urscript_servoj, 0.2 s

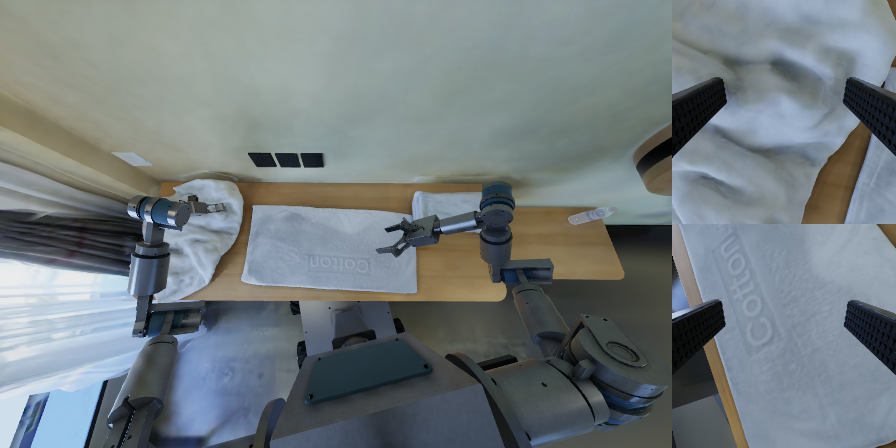R joints 134 -59 -103 -108 78 111 1, 359 -179 156, 13 56 -82, 73 -61 -30, 93. L joints -130 -70 118 -85 -23 95 -23, 643 464 100, 35 6 -94, 0 -100 -7, 93. Camera 246 20 874, 28 -6 -96, -21 -98 0
servoj([2.3350, -1.0280, -1.7936, -1.8802, 1.3539, 1.9347, 0.0164]) # right
rq_move(2) # right
servoj([-2.2679, -1.2170, 2.0681, -1.4895, -0.4036, 1.6644, -0.4045]) # left
rq_move(2) # left

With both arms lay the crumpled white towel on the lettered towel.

servoj([2.3366, -1.0245, -1.7903, -1.8823, 1.3530, 1.9336, 0.0149]) # right
servoj([-2.2675, -1.2182, 2.0687, -1.4811, -0.4048, 1.6597, -0.4014]) # left
